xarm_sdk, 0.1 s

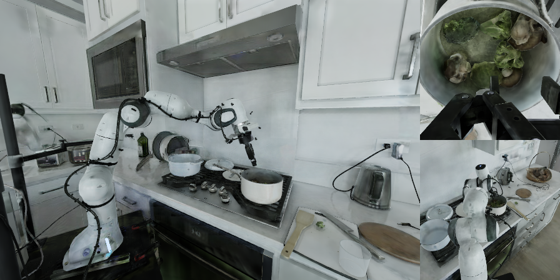R 680 -289 208, 22 -27 -94, 75 67 -2, 47. Camera 61 -819 459, 54 83 -16, 84 -55 -1
arm.set_servo_cartesian([679.7, -289.4, 208.1, -178.7, 20.2, 132.2])
arm.set_gripper_position(462)

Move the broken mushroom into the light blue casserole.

arm.set_servo_cartesian([670.8, -338.7, 195.1, -176.6, 23.0, 110.0])
arm.set_gripper_position(463)
